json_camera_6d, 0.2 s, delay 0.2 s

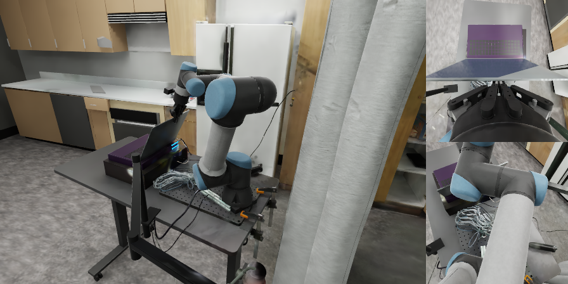R -197 -118 1286, -30 80 52, 44 -37 82, 1. Camera 746, 0 -91 -41
{"arm": {"position": [-0.197, -0.118, 1.286], "rotation": [-0.849, -0.471, 0.238, 0.435, -0.368, 0.822], "gripper": 0.001}}

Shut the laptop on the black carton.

{"arm": {"position": [-0.229, -0.137, 1.293], "rotation": [-0.850, -0.473, 0.232, 0.431, -0.370, 0.823], "gripper": 0.000}}
